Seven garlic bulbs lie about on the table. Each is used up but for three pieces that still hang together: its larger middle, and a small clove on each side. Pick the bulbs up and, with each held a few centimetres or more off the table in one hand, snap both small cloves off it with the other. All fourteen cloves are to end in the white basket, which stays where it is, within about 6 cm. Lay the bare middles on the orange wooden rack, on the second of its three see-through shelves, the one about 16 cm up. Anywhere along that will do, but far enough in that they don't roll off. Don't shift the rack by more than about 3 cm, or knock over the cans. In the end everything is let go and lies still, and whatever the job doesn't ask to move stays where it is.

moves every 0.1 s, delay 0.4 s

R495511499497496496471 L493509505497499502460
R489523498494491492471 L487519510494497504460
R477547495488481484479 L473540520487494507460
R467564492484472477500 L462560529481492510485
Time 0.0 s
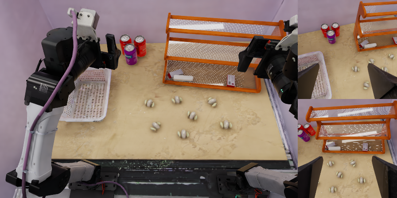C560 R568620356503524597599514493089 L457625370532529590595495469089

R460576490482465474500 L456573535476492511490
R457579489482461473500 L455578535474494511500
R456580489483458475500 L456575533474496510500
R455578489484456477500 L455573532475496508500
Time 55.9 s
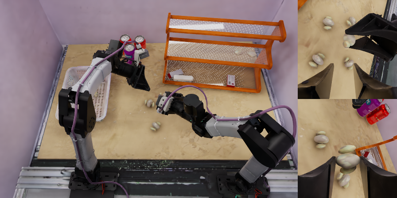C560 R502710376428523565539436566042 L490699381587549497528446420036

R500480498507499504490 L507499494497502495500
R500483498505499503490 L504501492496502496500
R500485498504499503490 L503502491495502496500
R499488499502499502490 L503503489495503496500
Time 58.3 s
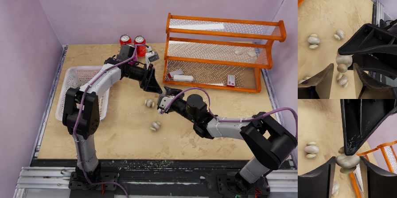C560 R501702376425512565541430559042 L502699378592538491516444419036

L500502501501500500477
L500501499500500500483
L500501499500500500483
L500501499500500500483
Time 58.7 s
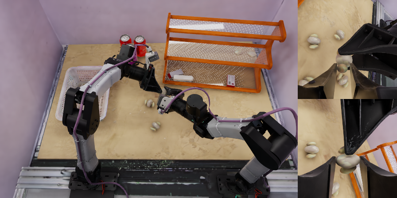C560 R501702376425512565541431559042 L502699379592538492516444419021

L496499500
L491498501
L481495503
L472492505
L458487509
R503502501 L446485514
R506507502498503499490 L429488519500495506490
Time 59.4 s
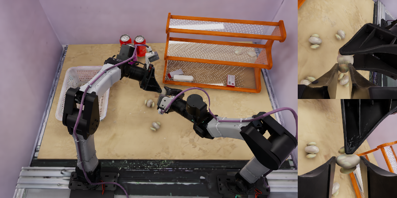C560 R501702376425512565540431560042 L501699379592539492516445418018

R510515502496504497490 L413493523500490512490
R513521502488506501490 L394506528496480526490
R509517500482506508490 L399516513489477535490
R507512500472507519490 L409524501483473541490
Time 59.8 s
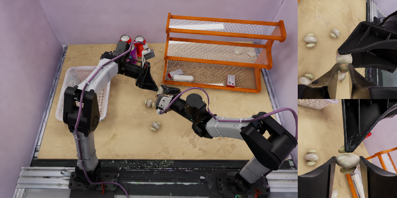C560 R498697375422507562541430558042 L497694378593534485508442419018

R505507500464509527490 L410527500481469545490
R504503501460511533490 L402525504482460546490
R503496501458512537490 L393519509485453547490
R500488501459513540490 L391515511489448546490
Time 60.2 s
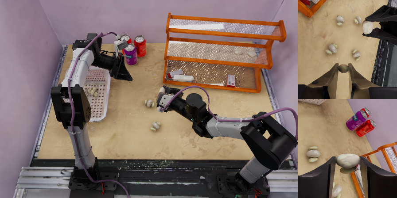C560 R500701376425511565545437563042 L467693390586551505535448422018

R499484501460514542490 L391511513493445546490
R499482501461515543490 L402518512498450541490
R499481501462515543490 L411528510500455535490
R499480502463516544490 L430549506501468525490
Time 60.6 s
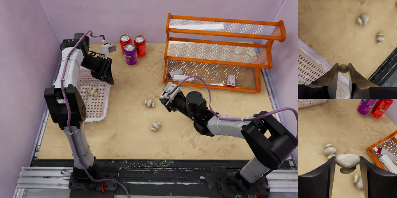C560 R502707376430519569565478573042 L443703392555582515575459448018

R499479503463516545490 L444563506503478517490
R498478503464517545490 L459561507504487511490
R498479503465517545490 L469555510506491508490
R499480503465518545490 L477537513506493507519
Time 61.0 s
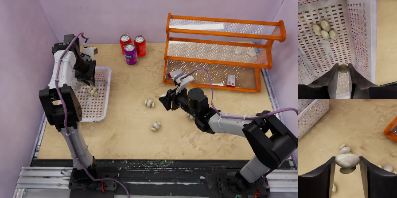C560 R504708377435524572575530559042 L419713395516596524598488486018

R500482503466519545490 L482527509504495506519
R501486503466519545490 L485514505503495505518
R502490503466520545490 L486507501501495505500
R504494502467519543490 L490491497500495504500
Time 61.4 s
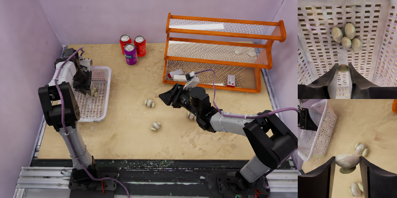C560 R504707378439526575563573526042 L410731395506597525600495496018

R504497501469519542490 L493476494499495504500
R502497501477514532490 L499449492498495504500
R501497500484510523490 L503421493499495504500
R499496500492505514490 L515408491506496506500
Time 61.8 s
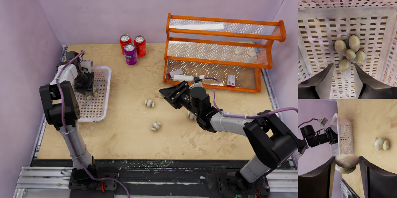C560 R504704379443527578530595489042 L409735398504596529600497496036

R498496498496503509490 L528409483511498507500
R498497497499501505490 L550432467522502508500
R497498496 L564453463531504508500
R497499496 L572474461539504504500
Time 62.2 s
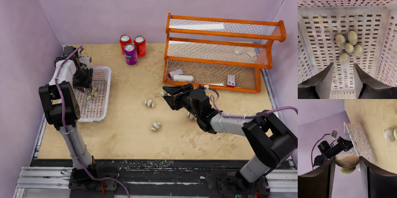C560 R506704380448530580499593464042 L410725399504596529600497497036

R497499495 L573473479549503500500
R496499496 L571468493555501492500
R496498497 L571463498557500485500
R497498498 L573460499553501477500
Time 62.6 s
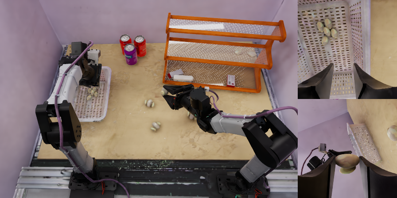C560 R507704381449530580493592461042 L428707387504589545599502487036

R499499500 L574457497547502473500
L575456495534505474500
L576457491523507478500
L571461491514508483500
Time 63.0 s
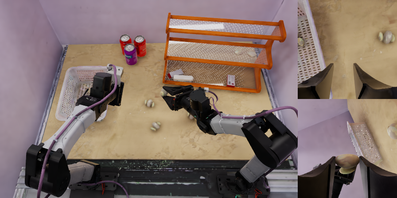C560 R506704380448529580493592462042 L455706375519563575596504473036

L566473491507508487500
L546480504504503490500
L532479517505499491500
L518481527506495491500
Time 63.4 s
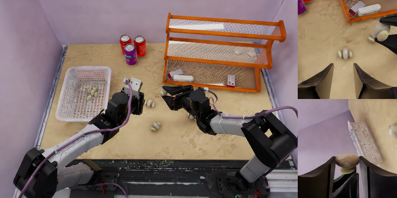C560 R506703380447528580493592463042 L482700368543536583589495455036

L514484530505494492500
L510485529505494492500
L508484527505494492500
L503481523506494492500
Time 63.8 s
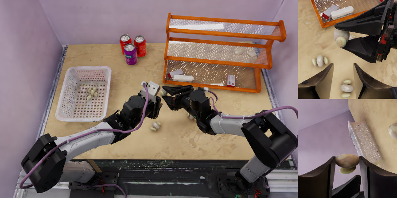C560 R506703380447528580493592463042 L498701365554534577583492445036

L501479518506494492500
L500477515506495492500
R499499498 L500477514506495492500
R499499498 L500477514505495492500
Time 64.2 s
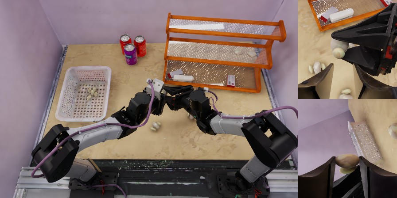C560 R506704380448528581493592463042 L502704370553535577584492446036

R498499498 L500478514505495493500
R498499497 L500479512505495493500
R498499497 L501483509504496495500
R499499498 L500492504502498497500
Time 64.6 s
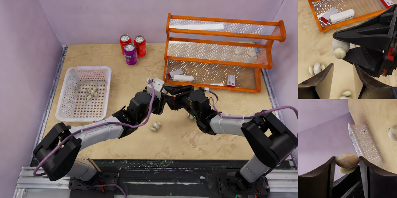C560 R506704380449529581492593463042 L502704371553534578584492446036

L497501502
L496506500
L496507500498499502500
L496507499498499502500
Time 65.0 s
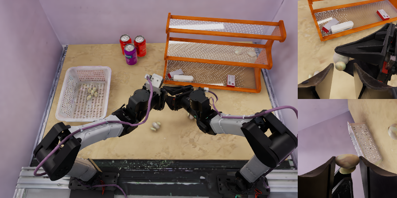C560 R506704380448529580493592462042 L503698374553526580584489448036

L497507499
L497507498
L498507498
L498506498
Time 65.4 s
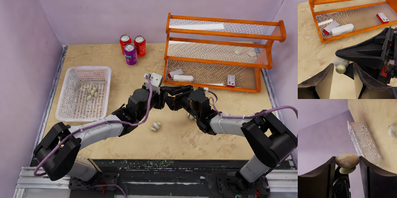C560 R506704380447529580493592462042 L503697374553525581585488449036

L499505498
L499503499
R500498500 L499502499
hold
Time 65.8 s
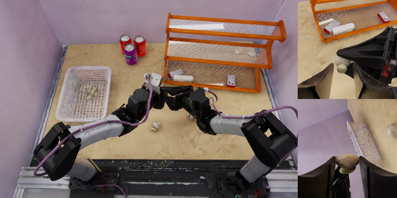C560 R506704380447529580493592462042 L503698374552526581585488449036

R500498500
hold
hold
hold
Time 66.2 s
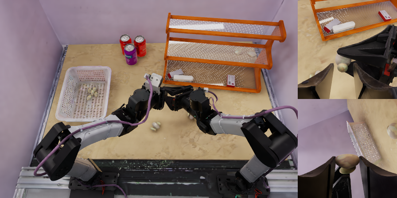C560 R506704380447529580493592462042 L502699374552527581585489449036

hold
hold
L500501499500500500464
L500501499500500500464
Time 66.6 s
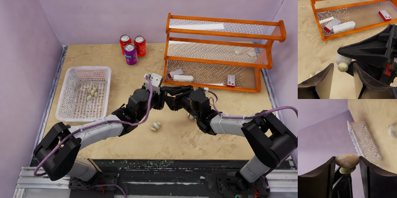C560 R506704380447529580493592462042 L502699374552527581585489449036

L500500499500500500477
L501501499500500500483
L501500499500500500483
L501500499500500500483
L498499495
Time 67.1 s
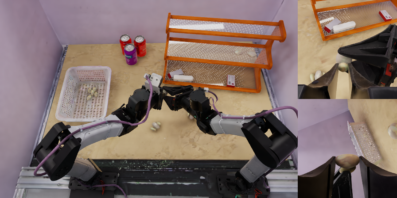C560 R506704380448529580493592462042 L502699374552527581586489450018

L495498492
L489494484
L483490477
R503499503 L476485467
R508501507500503499490 L472482460
R515506514499507498490 L464484460499499504490
R524511523499512496490 L457486463496497507490
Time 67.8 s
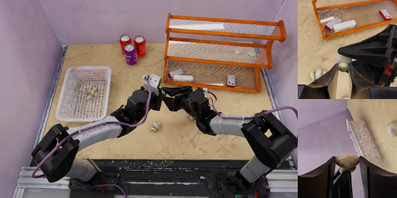C560 R504704378445529579494592462042 L501698373551527581586488450018

R544513536504518486490 L441498488489491515490
R538506523510509480490 L430516512482486523490
R543498518518504467490 L421529533474484528490
R555488521525502457490 L420527538470485528490
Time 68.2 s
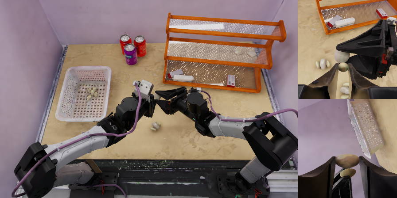C560 R500700374438525575493593463042 L492692362552525582585488449018

R566481525527503448490 L424526535466489523490
R568482526526502442490 L427523531465491519490
R565485526522502438490 L429520531464492512490
R563482529519502436490 L430520530462492508490
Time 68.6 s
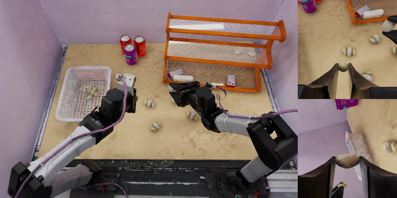C560 R517702385457529586506596471042 L470692368530544585595497468018

R563477532516503435490 L430520529462492503490
R564473533514503434490 L431519528462491499490
R565473534510504435490 L441531518467493496490
R565476535506505436490 L451541510472495494490
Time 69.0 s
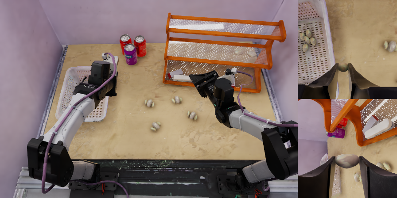C560 R541698394479525595553584489042 L444699383504573568599506487018

R550487543502504448490 L469561497480500494490
R535496550499501459490 L481570495488503495490
R517503558498498474490 L491565498495505496490
R506502563499496485490 L496559502499505497490
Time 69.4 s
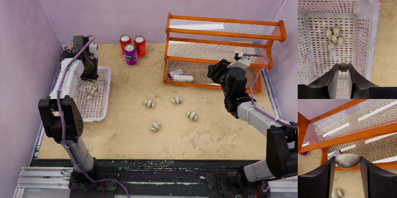C560 R564691404501519598591542491042 L420707398494591542600505502018

R499502561501495492490 L499541509502505498519
R495502557502494496490 L500526510503504498519
R491505541502494498490 L501512508503503498518
R489507530501493499490 L501506505502503498500
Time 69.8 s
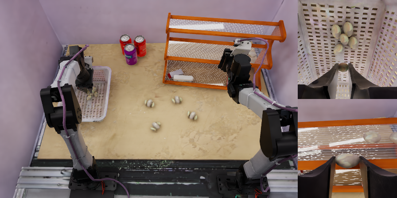C560 R578691419514518597599505485042 L413727395497596526600502504018

R486504518501493500490 L505490500500503498500
R484498514502492500490 L508475497498503498500
R484494511503493500514 L514447494498503498500
R483493510503492500511 L518420496499503498500
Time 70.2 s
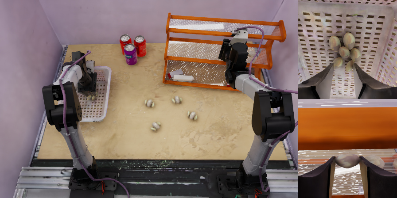C560 R582695434517518597599500483042 L412735397497596529600502503035

R483493505503493501510 L520411496
R482492501503493501500 L522414490
R480489483503493501500 L518442483498501498500
R478486464503493501500 L513469480495501498500
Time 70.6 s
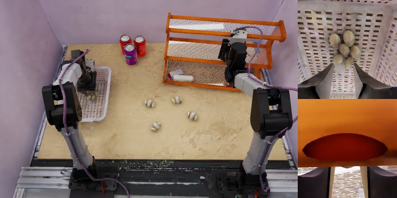C560 R583697435517519597599499483047 L412730397497596527600502503036

R473482440503492500500 L508487482495500498500
R469476427503492500500 L507490488497501499500
R456485428496484496507 L506489493
R446499433488476492507 L506488494
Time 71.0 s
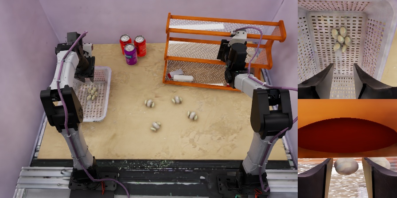C560 R583698433517520597599499483052 L416709399498595532600502501036

R436523439476466486506 L505488496
R429549439465457482500 L504488498
R423566436458450481500 L503489501
R421573431455446482500 L501493501
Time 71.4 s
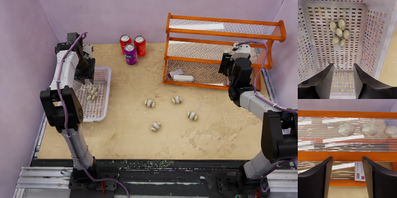C560 R579693411513521597599497487056 L417709396498596527600501502036

R421565428457444485500 L501498502
R421556428459444489500 L501502501
R429556433463449493500 L501503501
R438556437466455496500 L500503501
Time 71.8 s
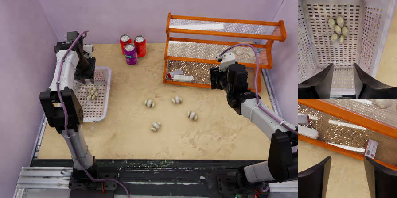C560 R564703394489547587596483521059 L418706395499596528600501501036

R456546452476468500500 L500503501
R468532468485478503500 L500503501
R475514482493486505500 L500503501
R479506487495489505500 L500503501
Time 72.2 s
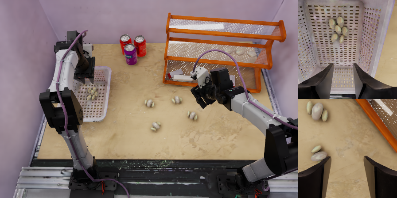C560 R546720377465577553574488566059 L418705395499596529600501501036

R480506487495491505500 L500503501
R480506487495492505500 L500503501
R480506487495492505500 L500503501
R481506487495492505500 L500502501
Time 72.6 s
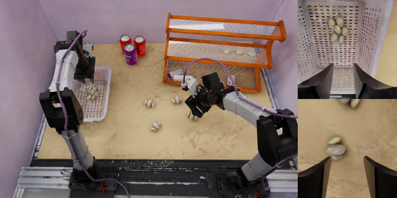C560 R541728370461585536563496578059 L418705395499596529600501501036

R483505489496493505500 L500502501
R488503492497495504500 L500502501
R494501495498497502500 L500502501
R497501498 L500502500
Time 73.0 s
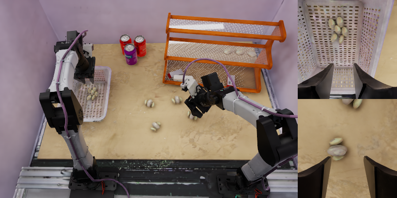C560 R540729369459584534561497579059 L418705395499596529600501501036

R500501499 L500502500
L500503500
L500502500
L500502500
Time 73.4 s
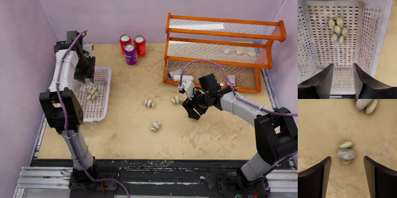C560 R536729367454584530557502582059 L418705396499596529600501501036

L500502500
L500502499
L500502500
L500502500
L500502499
hold
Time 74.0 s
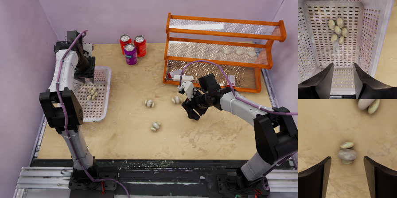C560 R536730367454584529556502583059 L418705396499596529600501501036

hold
hold
R500504501
R500510501
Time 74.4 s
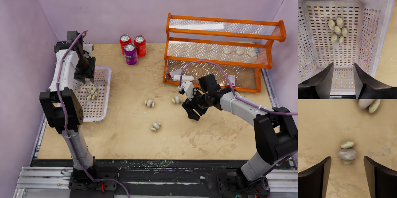C560 R536730366454584528556503583059 L418706396499596529600501501036

R500520501
R500530500
R500530500
R499522502
R497509506503501501500
R497503506504501501500
R498502504503501501500
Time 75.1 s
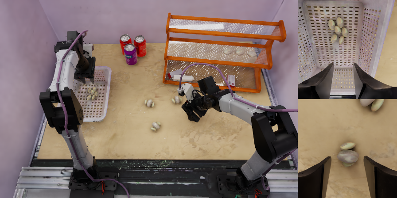C560 R536735365455585527556503583059 L418706396499596529600501501036

R499503502
R499504501
R500504500
R500503500501501500460
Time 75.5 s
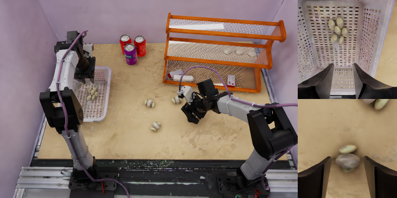C560 R536738366454584528556503583059 L418706396499596529600501501036

R500502500500501500460
R500500501500501500460
R499500501500501500460
R500500501500501500460
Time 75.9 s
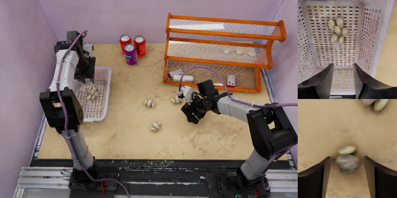C560 R536739366454584529556502583054 L418706396499596528600501501036

R500500501500500500460
hold
hold
hold
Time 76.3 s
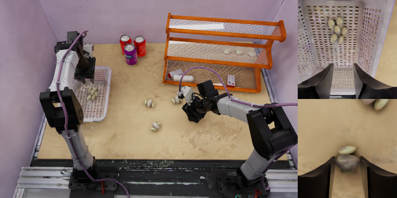C560 R536739366454584529556502583042 L418706396499596528600501501036

hold
R499492501 L512498498500504495500
R500485501 L524496496501509491500
R493467503505498501490 L552491490502520481500
R486450505510496502490 L575486484503529473500
R465434512525491505490 L592478481506536467500
R448424518539487509490 L600473478507539463500
